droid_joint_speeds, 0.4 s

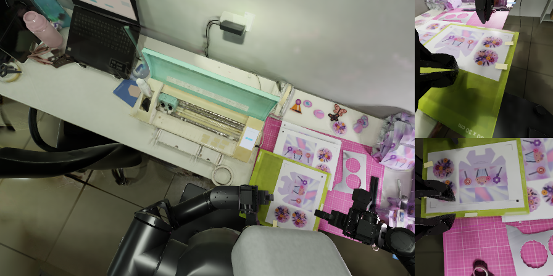R joints -26 -84 57 -114 -121 43 -37, 253 -347 51, 3 10 -99, -3 -99 -10, 29. L joints 4 14 -42 -106 -86 -25 -57, 248 -128 23, 19 -54 -82, -26 78 -57, 0. Camera 167 146 1051, 22 8 -97, 36 -93 0

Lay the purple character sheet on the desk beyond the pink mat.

[0.01, 0.05, 0.01, 0.06, 0.05, 0.00, 0.02, 0.68, 0.00, -0.01, -0.01, 0.02, -0.01, 0.01, 0.02, 1.00]
